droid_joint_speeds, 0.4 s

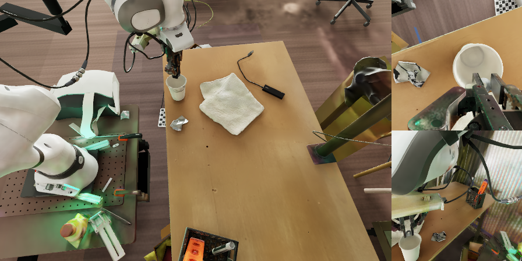R joints -29 -13 65 -136 15 130 43, 393 284 136, 1 0 -100, 30 95 0, 18. Camera 432 -267 724, 3 47 -88, 100 -6 0

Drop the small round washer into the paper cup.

[-0.25, 0.33, 0.30, -0.14, -0.34, 0.33, 0.26, 1.00]
